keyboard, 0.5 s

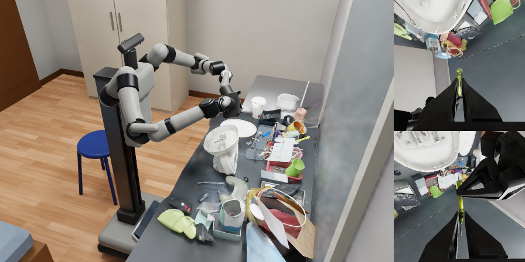R 188 713 1204, 58 60 55, 1 -68 73, 12. L 184 751 1245, 40 55 -73, 91 -15 39, 9. Camera 1123, 0 56 83, 100 0 0

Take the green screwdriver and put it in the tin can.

R> x12 L> x6
